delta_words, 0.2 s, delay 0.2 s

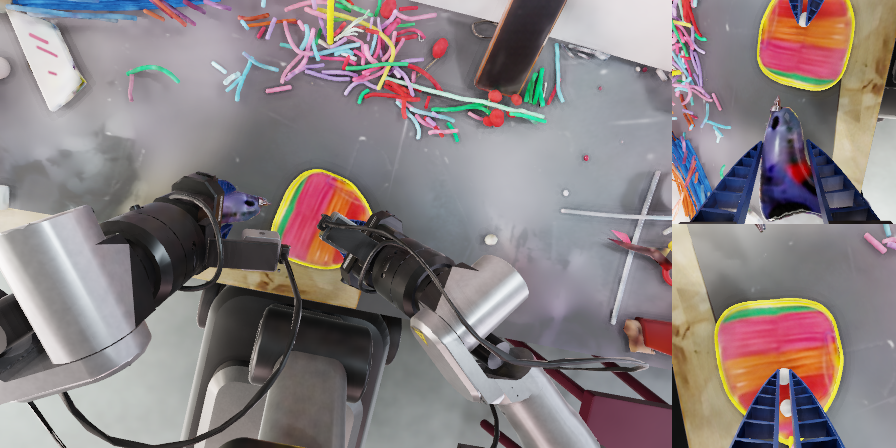R 61 665 -53, -43 87 26, 52 0 85, 10. L -112 567 -14, 21 96 21, -14 24 -96, 51. Camera 699, 8 99 -6, 100 -8 0

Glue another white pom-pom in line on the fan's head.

R down 6 tipaway 0 close 5 L right 0 tipaway 0 close 42
